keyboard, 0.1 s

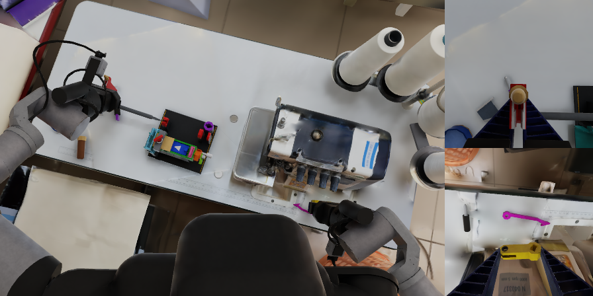R 282 1092 35, -10 98 16, -99 -12 11, 59. L -314 1051 358, 18 84 51, 95 -1 -32, 12. Camera 1159, 0 98 18, 100 0 0

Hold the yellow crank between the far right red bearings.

R> a5 r3 s1 q1 x40 L> x12
